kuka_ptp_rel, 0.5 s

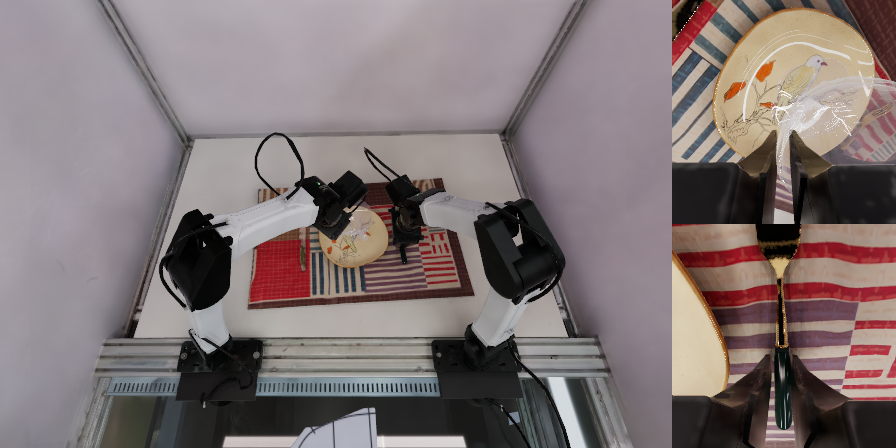R joints 27 103 60 -30 6 23, 303 -159 25, 30 2 -95, 5 -100 -1, 12. L joints -48 108 85 -54 -22 -97, 298 22 114, 42 8 -90, 72 -63 29, 5. Camera -124 2 860, 51 3 -86, 0 -100 -3

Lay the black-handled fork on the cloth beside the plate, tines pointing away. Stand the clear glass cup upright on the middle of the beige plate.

R: PTP_REL {A1 0.01, A2 -0.08, A3 -0.16, A4 0.31, A5 0.00, A6 -0.08}
R: GRIP(0.2)
L: PTP_REL {A1 0.09, A2 -0.18, A3 -0.05, A4 -0.05, A5 0.17, A6 0.11}
L: GRIP(0.0)
